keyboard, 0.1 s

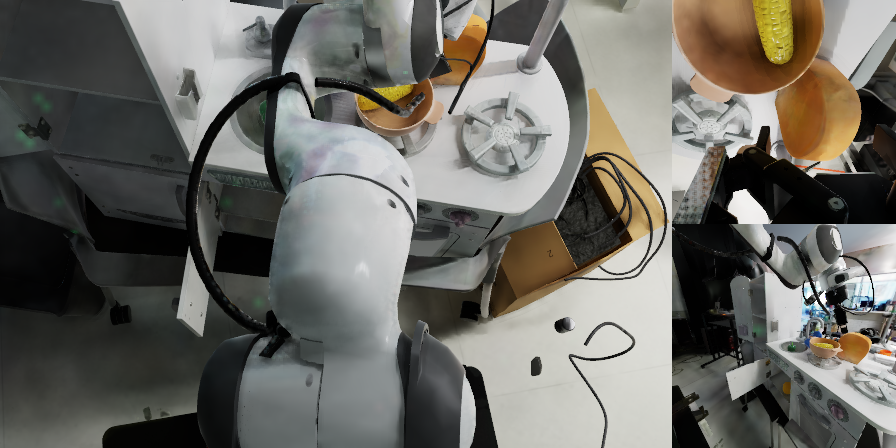R 135 864 588, 30 92 27, -29 -18 94, 88. Camera 1268, 0 94 33, 100 0 0

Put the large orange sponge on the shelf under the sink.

> r1
